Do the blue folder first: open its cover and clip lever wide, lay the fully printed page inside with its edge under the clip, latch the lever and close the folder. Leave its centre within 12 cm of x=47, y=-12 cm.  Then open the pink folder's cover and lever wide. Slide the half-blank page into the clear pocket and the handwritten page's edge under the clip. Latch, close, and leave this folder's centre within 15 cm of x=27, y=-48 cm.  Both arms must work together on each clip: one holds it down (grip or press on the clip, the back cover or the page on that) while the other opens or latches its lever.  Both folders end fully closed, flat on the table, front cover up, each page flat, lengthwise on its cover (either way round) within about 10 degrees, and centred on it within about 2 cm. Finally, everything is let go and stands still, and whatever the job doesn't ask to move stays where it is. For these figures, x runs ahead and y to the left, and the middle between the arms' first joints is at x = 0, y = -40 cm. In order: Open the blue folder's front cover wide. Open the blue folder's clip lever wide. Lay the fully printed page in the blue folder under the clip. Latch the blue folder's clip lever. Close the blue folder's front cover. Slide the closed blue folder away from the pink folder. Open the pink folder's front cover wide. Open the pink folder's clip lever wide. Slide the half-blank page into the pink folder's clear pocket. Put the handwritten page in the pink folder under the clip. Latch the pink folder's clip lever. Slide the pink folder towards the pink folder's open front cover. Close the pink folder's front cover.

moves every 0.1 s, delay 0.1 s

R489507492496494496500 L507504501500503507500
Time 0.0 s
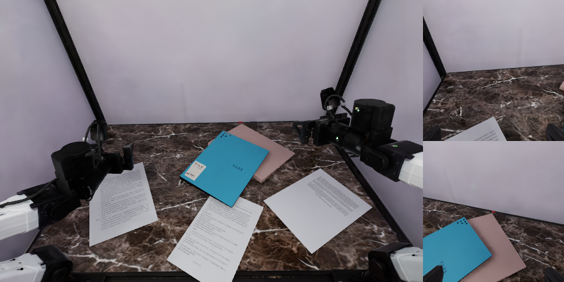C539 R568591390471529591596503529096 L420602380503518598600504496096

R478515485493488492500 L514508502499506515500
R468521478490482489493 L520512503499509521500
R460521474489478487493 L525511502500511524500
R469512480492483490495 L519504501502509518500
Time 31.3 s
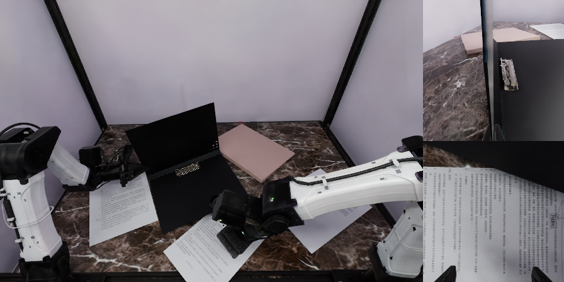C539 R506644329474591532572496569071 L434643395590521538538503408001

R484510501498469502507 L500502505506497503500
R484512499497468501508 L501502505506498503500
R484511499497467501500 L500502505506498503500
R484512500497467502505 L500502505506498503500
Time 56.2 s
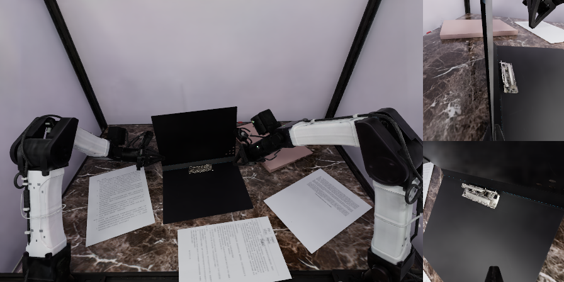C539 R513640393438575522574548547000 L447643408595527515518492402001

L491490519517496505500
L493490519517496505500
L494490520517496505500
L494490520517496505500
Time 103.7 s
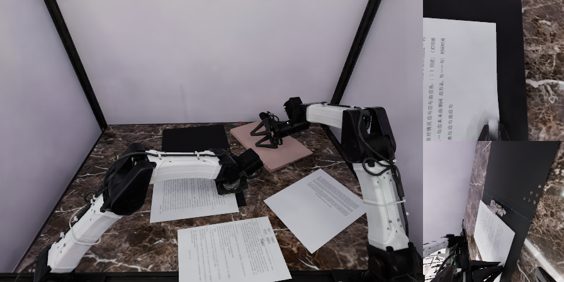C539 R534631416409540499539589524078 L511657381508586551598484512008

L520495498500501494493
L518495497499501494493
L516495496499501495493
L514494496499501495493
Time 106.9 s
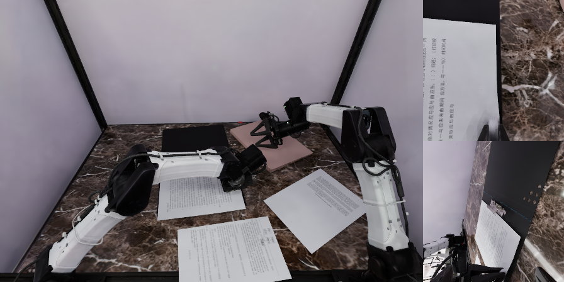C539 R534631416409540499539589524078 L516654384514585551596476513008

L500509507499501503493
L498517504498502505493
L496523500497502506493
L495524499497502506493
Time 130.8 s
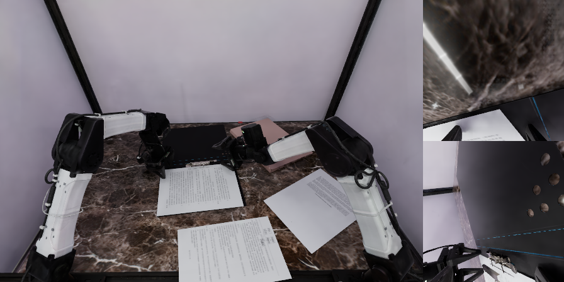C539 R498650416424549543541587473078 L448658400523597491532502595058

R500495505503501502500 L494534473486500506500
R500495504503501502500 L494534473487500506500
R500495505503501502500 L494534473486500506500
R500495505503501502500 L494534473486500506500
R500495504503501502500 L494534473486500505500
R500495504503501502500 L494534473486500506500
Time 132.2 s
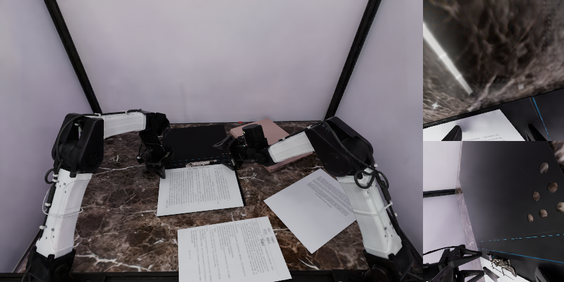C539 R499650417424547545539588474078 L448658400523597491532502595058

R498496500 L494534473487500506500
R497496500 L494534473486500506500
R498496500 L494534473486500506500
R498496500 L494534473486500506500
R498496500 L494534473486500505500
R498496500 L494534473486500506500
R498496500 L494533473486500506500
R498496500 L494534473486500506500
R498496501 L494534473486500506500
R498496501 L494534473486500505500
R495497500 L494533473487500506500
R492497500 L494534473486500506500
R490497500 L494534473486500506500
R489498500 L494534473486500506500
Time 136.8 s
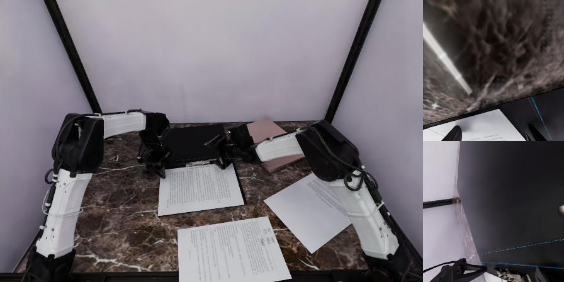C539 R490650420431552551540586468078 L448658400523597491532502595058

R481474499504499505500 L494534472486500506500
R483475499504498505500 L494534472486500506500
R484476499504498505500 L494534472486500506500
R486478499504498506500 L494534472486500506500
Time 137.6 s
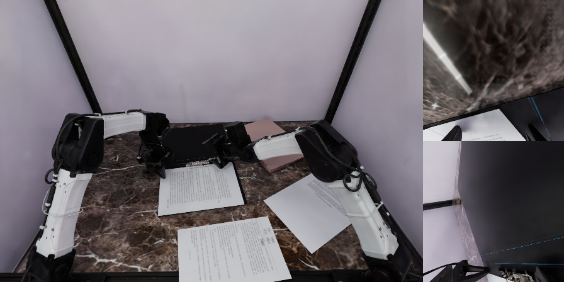C539 R488648420433553552541585467078 L448658400523597491532501595058

R489480499505497505500 L494534472486500506500
R490481499504498505500 L494533472486500506500
R494486500503498504500 L494534472486500506500
R495487500502498503500 L494533472486500506500
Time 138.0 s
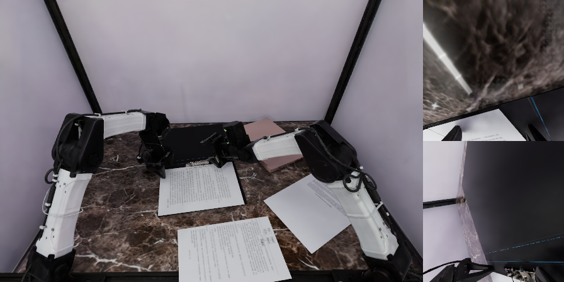C539 R486647419431550552539586468078 L448658400523597491532501595058

R495487500502498503500 L494533472486500506500
R495488500502498503500 L494534472486500506500
R496489500502499503500 L494534472486500506500
R497490500 L494534472486500506500
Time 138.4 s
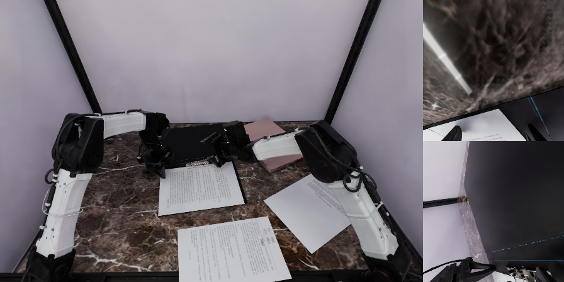C539 R486646420431549552538587469078 L448658400523597491532501595058

R498492500 L494534472486500506500
R499493500 L494533471486500506500
R499495500 L494533471486500506500
R500496500 L494534471486500506500
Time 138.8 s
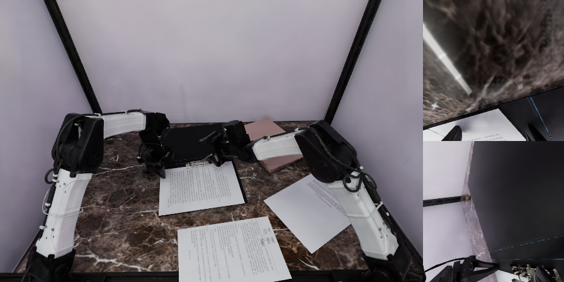C539 R485645420429547552537588471078 L448658401523597491532501595058

R500497500 L494534471486500506500
R501498500 L494533471486500506500
R501498500 L494533471486500506500
R501498500 L494534471486500506500
R501498500 L494534471486500506500
R502499500 L494534471486500506500
R499497500 L494534471486500506500
R496496499499500498500 L494533471486500506500
R493494500 L494533471486500506500
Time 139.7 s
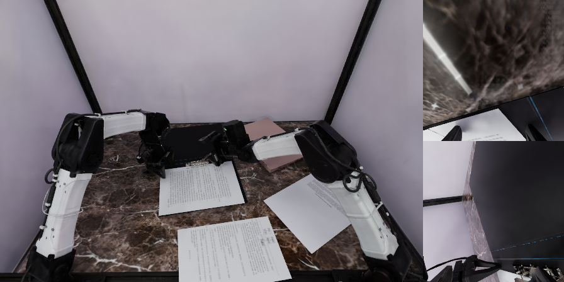C539 R485644420429547552537588471078 L448658401523597491532501595058

R492494500 L494534471486500506500
R491495500499501498500 L494533471486500506500
R491497500 L494534471486500506500
R490498500 L494534471486500506500
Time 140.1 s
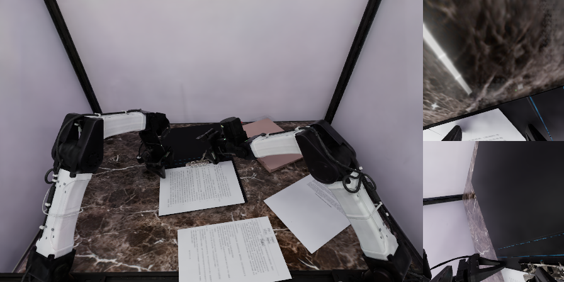C539 R482641419429548552538588471078 L448658401523597491532501595058

R490501500 L494534471486500506500
R491505500498502497500 L494534471486500506500
R493516498496502495500 L494533471486500506500
R494519499495502495500 L494534472486500506500
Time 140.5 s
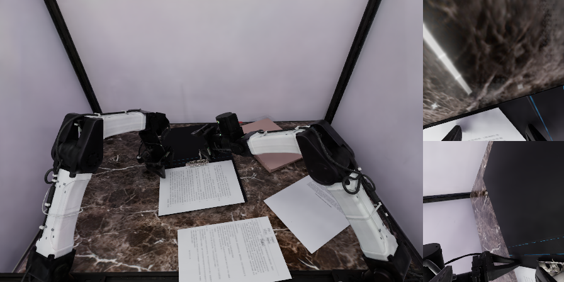C539 R478635419428545553536589473078 L448658400523597491532501595058

R493519500496502495500 L494535472486500506500
R495522501496502496500 L494535472486500506500
R495525501496502496500 L494536472486500506500
R494528501496502496500 L494537472486500506500
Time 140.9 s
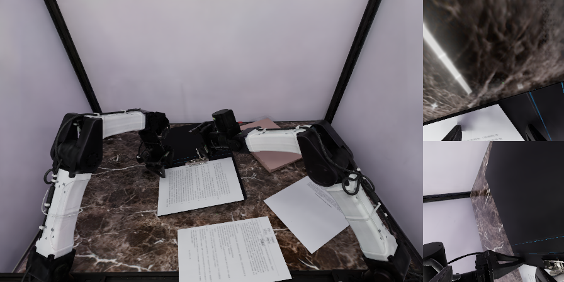C539 R476632419429547552537588472078 L448657400523597491532501595058

R494528501496502496500 L494537472486500506500
R492528500496501496500 L494537472486500506500
R491527500497501496500 L494537472486500506500
R491526500497501496500 L494537472486500506500
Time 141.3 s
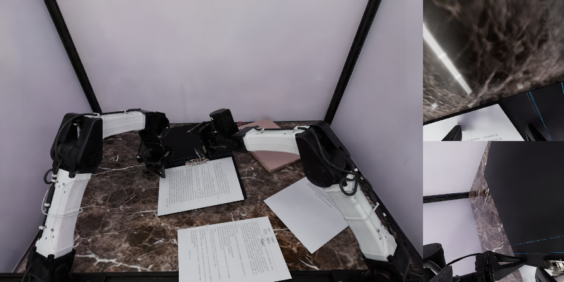C539 R474632419430548552538588471078 L448657400523597491532501595058

R493526500497501497500 L494537472486500506500
R495525500497501497500 L494537472486500506500
R496525500497501498500 L494537472486500506500
R496525500498501498500 L494537472486500506500
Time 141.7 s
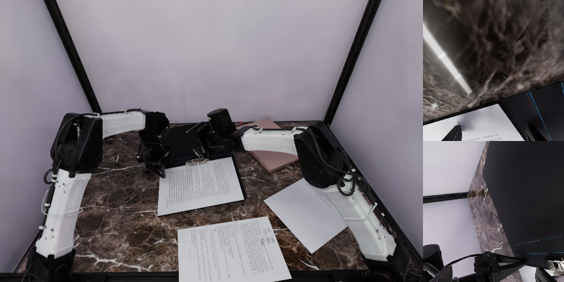C539 R473633419431549552539587470078 L448657400523597491532501595058

R496525500498501498500 L494537472486500506500
R497523500498500498500 L494537472486500506500
R498518500 L494536472486500506500
R500511501 L495535473486500505500
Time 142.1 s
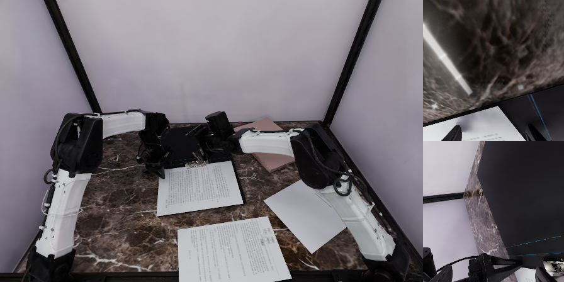C539 R472637418431551552540586468078 L447658400522597491532502595058

R502505501 L496534474486500505500
R503505501 L496533474486500505500
R503505501 L496534474486500505500
R503505500 L496533474486500505500
R503505500 L496533474486500505500
R502505500 L496533474486500505500
R502505500 L496533474486500505500
R502504500 L496533474486500505500
R502504500 L496534474486500505500
R502504500 L496533474486500505500
R503504500 L496533474486500505500
R502504500 L496533474486500505500
R502504500 L496534474486500505500
R502504500 L496533474486500505500
R502504500 L496533474486500505500
R502504500 L496533474486500505500
R502504500 L496534474486500505500
R499505499499501498500 L496533474486500505500
R495506498498501498500 L496533474486500505500
R492507497498502497500 L496533474486500505500
R489508496498502497500 L496533474486500505500
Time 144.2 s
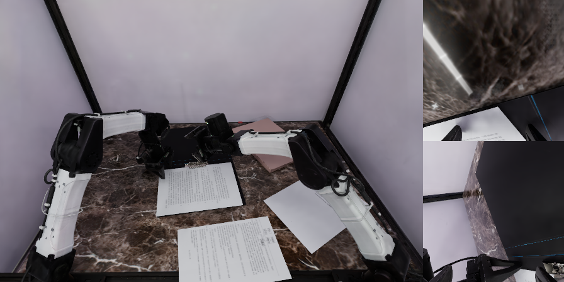C539 R471638419431550552540586469078 L447658400522597491532502595058

R488508494497502496500 L496534474486500505500
R488509491496502495500 L496533474486500505500
R488512489495502495500 L496533474486500505500
R489515488495502494500 L496533474486500505500
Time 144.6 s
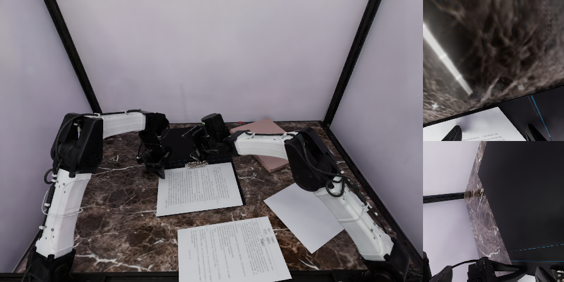C539 R468637420431549553539587470078 L447658400522597491532502595058

R491522487494502493500 L496533474486500505500
R496530489493503491500 L496534474486500505500
R502536494492504490500 L496534474486500505500
R506540496491505489500 L496534474486500505500
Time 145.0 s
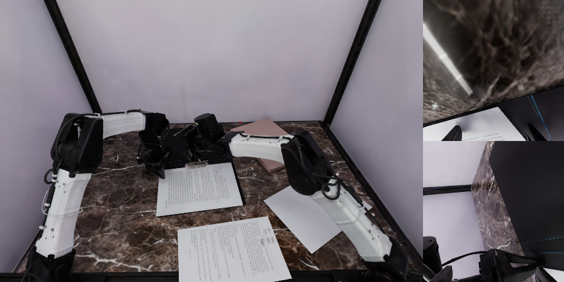C539 R461634416428546552537589473078 L447658400522597491532502595058

R508543497491505488500 L496533474486500505500
R509546496490505488500 L496533474486500505500
R509538498493506489500 L496533474486500505500
R509528500495506492500 L496534474486500505500
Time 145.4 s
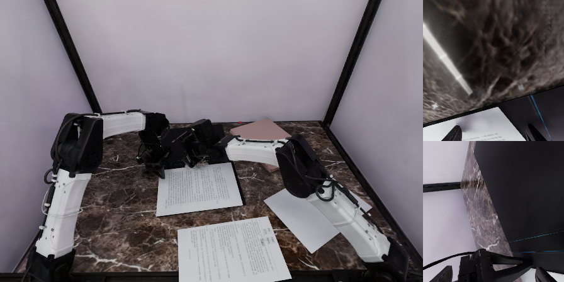C539 R459642414429551549541586469078 L447658400522597491532502595058

R511524502497506493500 L496534474486500505500
R513525503497506493500 L496533474486500505500
R514529504497506493500 L496533474486500505500
R516534503497506493500 L496534474486500505500
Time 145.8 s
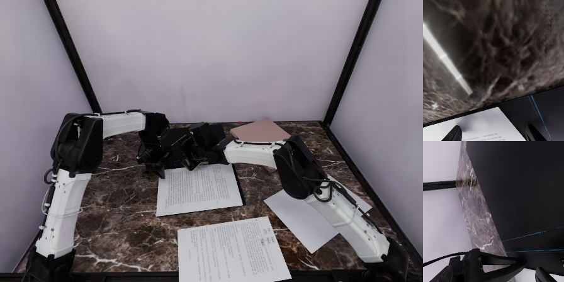C539 R458644413429551548541586469078 L447658400522597491532502595058

R517537502497506492500 L496534474486500505500
R516534502496506492500 L496533474486500505500
R517535502496506491500 L496533474486500505500
R518538501495506491500 L496533474486500505500
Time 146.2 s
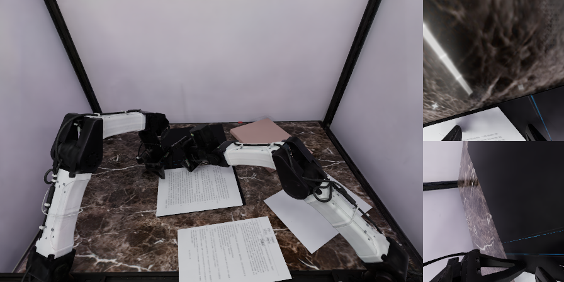C539 R458645414428549549539587470078 L447658400522597491532502595058

R519541500495506490500 L496534474486500505500
R519544500494506490500 L496533474486500505500
R520544499493506489500 L496534474486500505500
R520544499493506488500 L496534474486500505500
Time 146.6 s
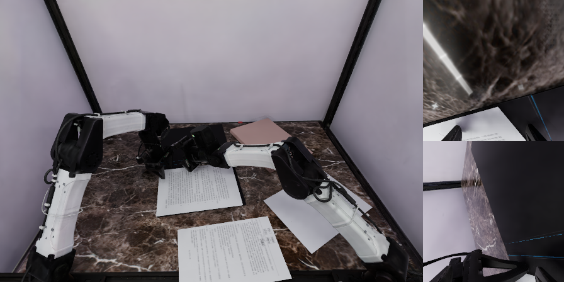C539 R457645414427547550537588472078 L447658400522597491532502595058

R520545499492506488500 L496534474486500505500
R521545499492506487500 L496534474486500505500
R521545499492506487500 L496533474486500505500
R521545499492506487500 L496533474486500505500
R520544498492506488500 L496533474486500505500
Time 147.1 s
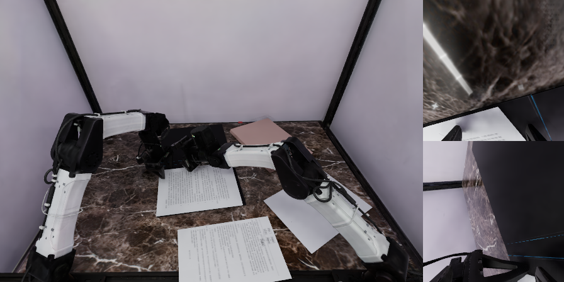C539 R457645414427546550537589472078 L447658400522597491532502595058

R520543498492506488500 L496534474486500505500
R519543497492505488500 L496534474486500505500
R519542497491504488500 L496533474486500505500
R519542496491503488500 L496534474486500505500
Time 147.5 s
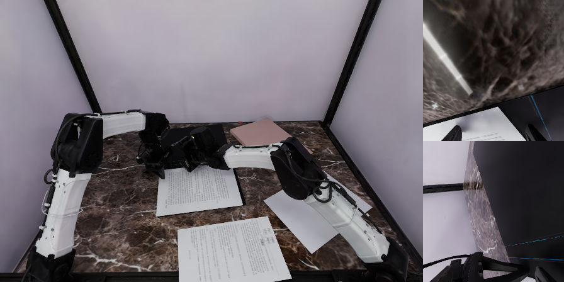C539 R457645414428545553536589472078 L447658400522597491532502595058

R518542496491503488500 L496534474486500505500
R518542495491502488500 L496533474486500505500
R518542495490502488500 L496534474486500505500
R518542495490502488500 L496534474486500505500
R519545494490502488500 L496534474486500505500
R521547494490502488500 L496533474486500505500
R521548494490502488500 L496533474486500505500
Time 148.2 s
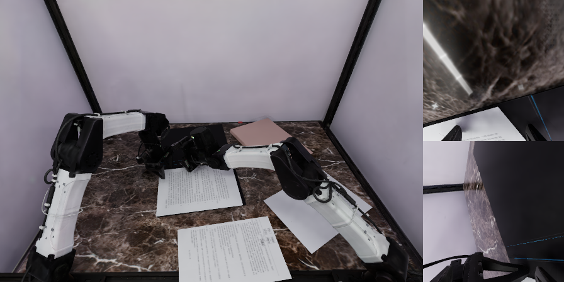C539 R457645414428545553536589473078 L447658400522597491532502595058

R523550494490502487500 L496533474486500505500
R524551494490502487500 L496533474486500505500
R525552494490502486500 L496533474486500505500
R525551494489503486500 L496534474486500505500
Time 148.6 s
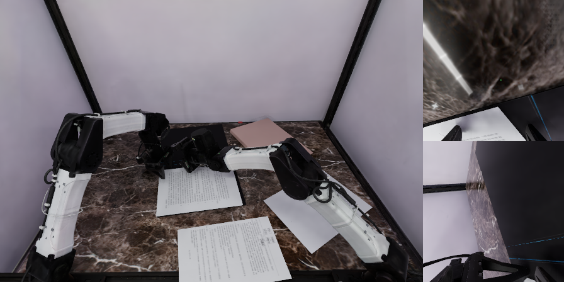C539 R457646414427542554533591474078 L447658400522597491532502595058

R526551494488503485500 L496533474486500505500
R526551495488503484500 L496533474486500505500
R526551495488503484500 L496533474486500505500
R526551495488503484500 L496534474486500505500
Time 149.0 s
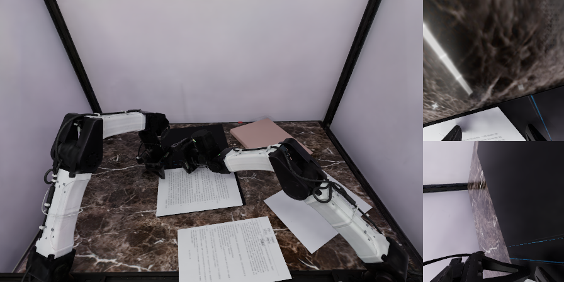C539 R457646414426541554532591475078 L447658400522597491532502595058

R526551495488503484500 L496534474486500505500
R526551495488503484500 L496533474486500505500
R526550495487503484500 L496533474486500505500
R526550495487503484500 L496533474486500505500
R526550495487503484500 L496533474486500505500
R526550495487503484500 L496533474486500505500
R526551495487503484500 L496533474486500505500
R524542496487503484500 L496533474486500505500
R521534497487503484500 L496534474486500505500
R519526498487503484500 L496533474486500505500
R517518500488503484500 L496534474486500505500
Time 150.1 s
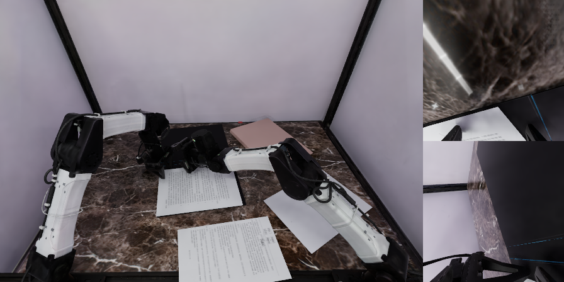C539 R457646414427542554533591474078 L447658400522597491532502595058

R514511500489502486500 L496533474486500505500
R512506500490501488500 L496533474486500505500
R513502499492501490500 L496533474486500505500
R515496500494501493500 L496534474486500505500
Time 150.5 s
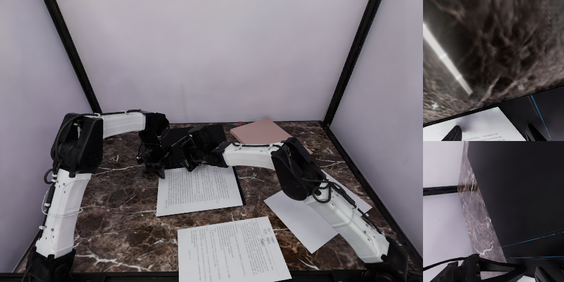C539 R458646414431551552540586469078 L447658400522597491532502595058

R516491500495501494500 L496533474486500505500
R518486500495501495500 L496533474486500505500
R518486500496501495500 L496534474486500505500
R518486500496501495500 L496534474486500505500
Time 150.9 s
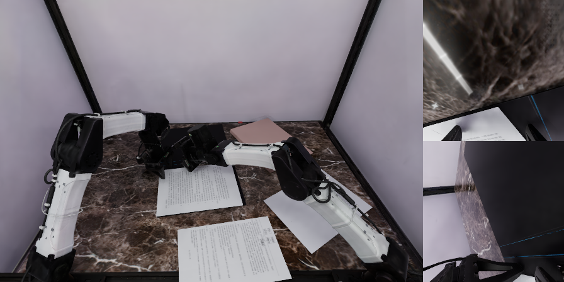C539 R458646414432552551541585468078 L447658400522597491532502595058

R517487500496501495500 L496534474486500505500
R515487501496501496500 L496534474487500505500
R515486501496501496500 L495533474487500505500
R515486501497501496500 L495534474486500505500
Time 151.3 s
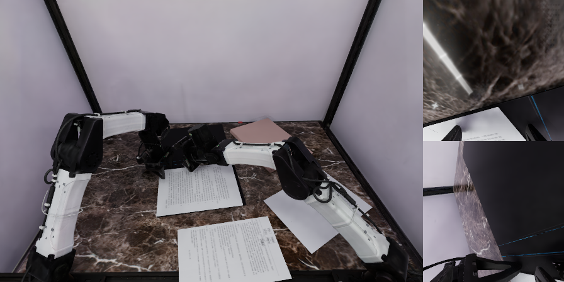C539 R459646414433554551542584467078 L447658400522597491532502595058

R514487501497501496500 L495534474486500505500
R509487501 L495534474487500505500
R503488500 L495534474487500506500
R497489499 L495534474487500506500
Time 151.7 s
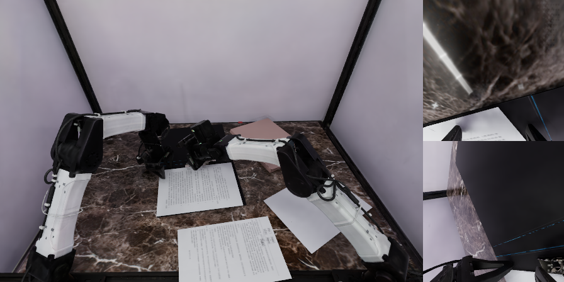C539 R464646414436559549546581462078 L447658400523597490532502595058

R494489499502499503500 L495534474487500506500
R494489500502499503500 L495534474487500506500
R494489500503499503500 L495534474487500505500
R494489501502499503500 L495534474487500505500
R495490501502499503500 L495534474487500506500
R496490502502499503500 L495534474486500506500
R496490502503499503500 L495534474487500506500
R496490502503500503500 L495533474487500506500
R496491502502500502500 L495534474487500506500
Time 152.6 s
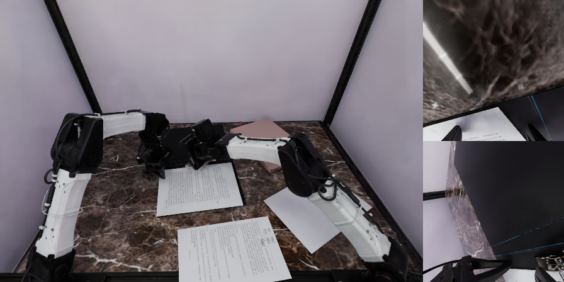C539 R464645414437560549546580462078 L447658400523597490532502595058

R497493502 L495534474487500506500
R498496501 L495533474487500505500
R499497501 L495534474486500505500
L495534474487500506500
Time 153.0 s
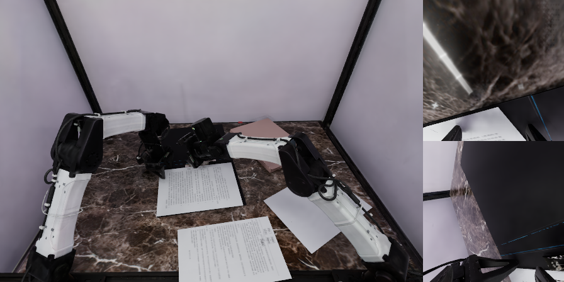C539 R464643415436558550545581463078 L447658400523597490532502595058

L495534474487500506500
L495533474487500506500
L495534474486500506500
R500503499 L495534474486500506500
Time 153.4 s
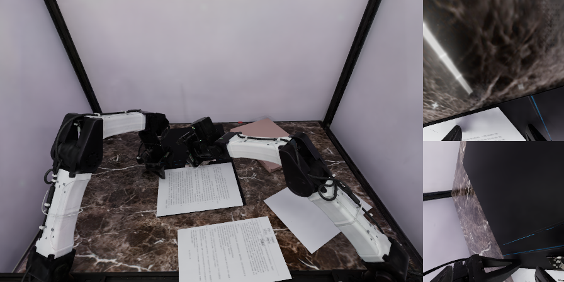C539 R464642415435557551544582463078 L447658400523597490532502595058

R500504499 L495534474487500505500
R500504499 L495534474487500506500
R514498501501498502500 L495534474487500506500
R528493502502497503500 L495534474487500506500
R530492502503497503500 L495533474487500506500
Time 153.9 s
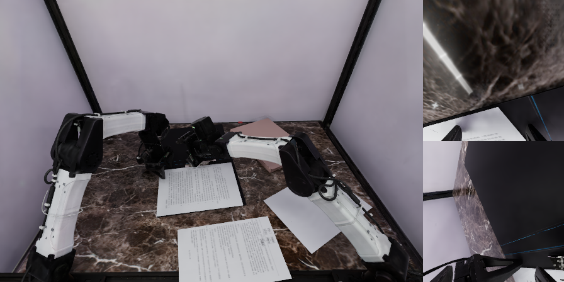C539 R464642414435557550544582464078 L447658400523597490532502595058

R536485509505497505500 L495533474487500505500
R538484513507496507500 L495534474486500505500
R533494507505495505500 L495534474486500506500
R536501505504495505500 L495534474487500506500
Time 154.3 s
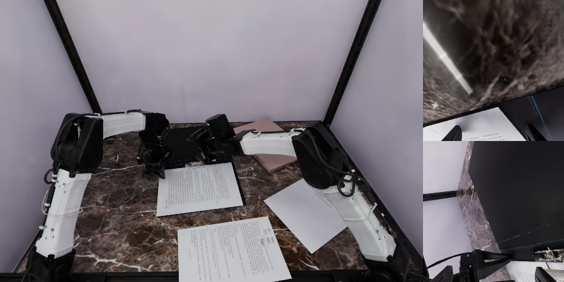C539 R475639415432554550542584466078 L447658400523597490532502595058

R536502504504494505500 L495534474487500506500
R531504500504494504500 L495533474487500506500
R531503502504494504500 L495534474487500506500
R527501503504494504500 L495534474486500505500
